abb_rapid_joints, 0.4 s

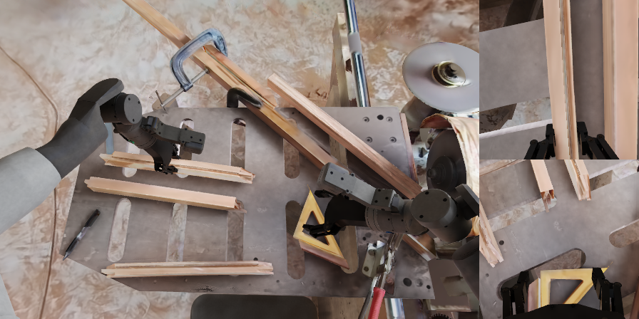R joints 5 55 -16 -123 18 49 52, 349 -129 145, 25 62 -74, 92 -38 0, 72. L joints -83 39 103 -68 -23 16 -66, 495 201 58, -3 -25 -97, -99 13 0, 26. Camera 140 -3 863, 42 4 -91, 2 -100 -4
T_ROB_R: MoveAbsJ [4.7,54.9,-15.7,-122.6,18.5,48.6,51.6], vmax, fine, tool0;
T_ROB_R: g_MoveTo 72.4;
T_ROB_L: MoveAbsJ [-82.9,38.7,103.4,-67.9,-23.3,16.1,-65.9], vmax, fine, tool0;
T_ROB_L: g_MoveTo 25.7;

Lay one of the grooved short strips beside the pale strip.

T_ROB_L: MoveAbsJ [-83.0,45.0,103.6,-73.0,-23.8,17.8,-64.5], vmax, fine, tool0;
T_ROB_L: g_MoveTo 0.0;
